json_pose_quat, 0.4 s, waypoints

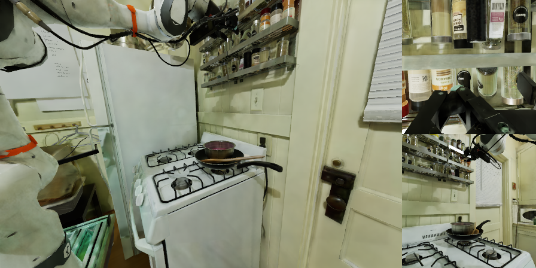R 704 110 634, 94 24 -23, -24 97 1, 61. Camera 304 -420 327, 39 90 -21, 91 -41 -5
{"arm": {"position": [0.704, 0.110, 0.634], "rotation": [0.615, -0.093, 0.779, 0.077], "gripper": 0.061}}

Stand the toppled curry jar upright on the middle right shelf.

{"arm": {"position": [0.793, 0.136, 0.643], "rotation": [0.628, -0.145, 0.755, 0.121], "gripper": 0.051}}
